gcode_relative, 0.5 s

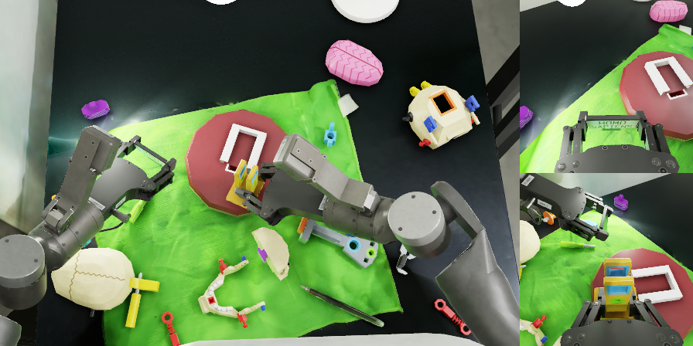R 350 30 75, 38 79 -48, 90 -44 -2, 24. L 402 170 62, 72 -50 -48, -57 -82 0, 57. Camera 105 19 891, 30 -1 -95, -3 -100 0

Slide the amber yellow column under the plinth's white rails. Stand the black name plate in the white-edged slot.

T1 G91 G1 X5.4 Y17.0 Z-2.0 A-0.8 B-0.2 C4.7 S0.0
T2 G91 G1 X0.0 Y0.0 Z0.0 A0.0 B0.0 C0.0 S15.9
